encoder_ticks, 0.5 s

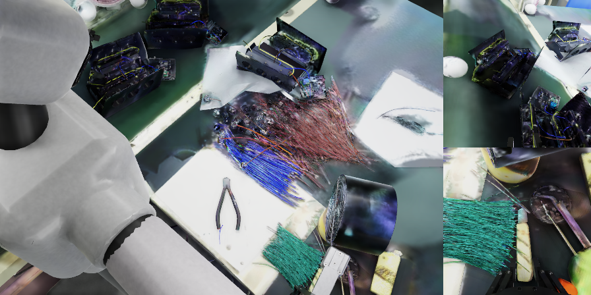R joints 7 103 -79 -115 81 -11 -10, 226 -420 13, 49 8 -87, 16 -99 0, 23. L joints 34 36 -45 -103 -25 42 -56, 343 463 145, 70 -33 -63, -26 -94 21, 30. Camera -32 -374 973, 37 33 -87, 67 -74 0
2126,3220,1154,735,2972,1925,1929,23,2433,2454,1532,877,1768,2521,1412,30

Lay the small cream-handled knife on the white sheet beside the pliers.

2129,3256,1156,707,2982,1930,1939,0,2433,2454,1532,877,1768,2521,1412,30
